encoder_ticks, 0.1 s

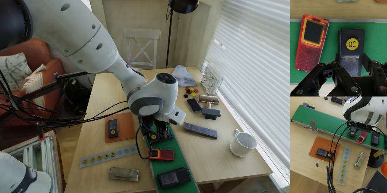R joints 6 27 -13 -124 10 150 6, 553 -72 68, -1 -1 -100, 33 94 -1, 50. Camera 303 -359 679, 38 63 -68, 85 -53 -2
2118,2360,1900,633,2163,3754,2119,50

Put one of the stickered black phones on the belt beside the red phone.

2113,2380,1910,643,2183,3773,2113,30
